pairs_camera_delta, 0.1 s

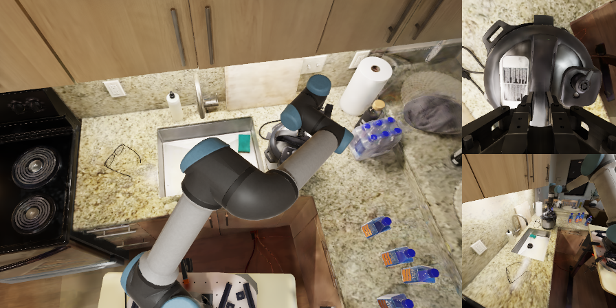R 281 -91 1194, 0 45 89, -33 85 -42, 16. Camera 1501, 0 -45 -89

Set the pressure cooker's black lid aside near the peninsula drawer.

position x=-1 y=+2 z=+4 rotation rx=+0.0 ry=-0.1 rz=-0.1 grip=+32
